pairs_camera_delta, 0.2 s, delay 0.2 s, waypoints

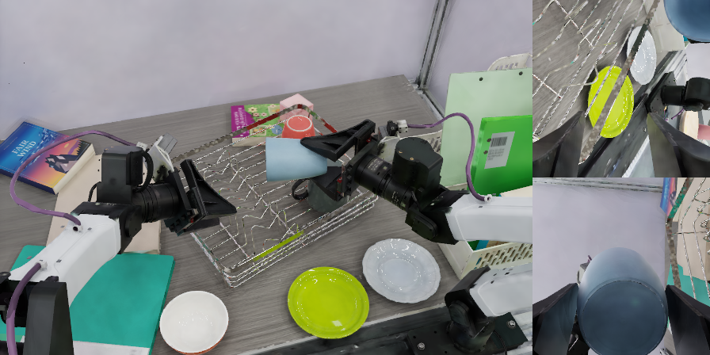R 79 -39 938, -73 -48 49, 8 65 75, 68. L -81 59 917, 74 -12 67, 57 -42 -70, 48. Camera 890, 0 -69 -72

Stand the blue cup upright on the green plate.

R: position x=+0 y=-1 z=-1 rotation rx=-0.3 ry=-0.7 rz=-0.3 grip=-41 | L: position x=+4 y=-45 z=+22 rotation rx=-4.8 ry=+12.8 rz=-19.4
